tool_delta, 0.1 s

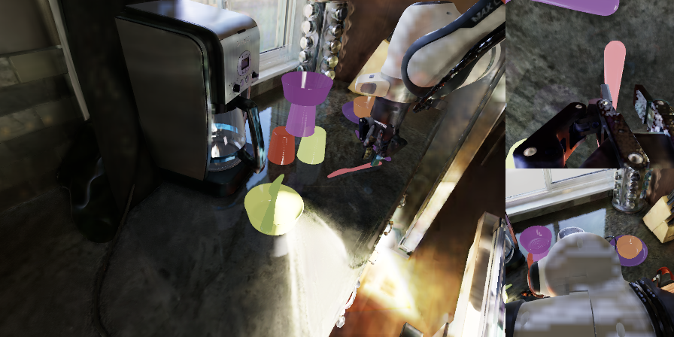R 317 395 570, -2 100 0, 37 1 -93, 29. Camera 430, 1 61 79, 100 -2 0

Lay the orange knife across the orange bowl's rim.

R496494521499502501501
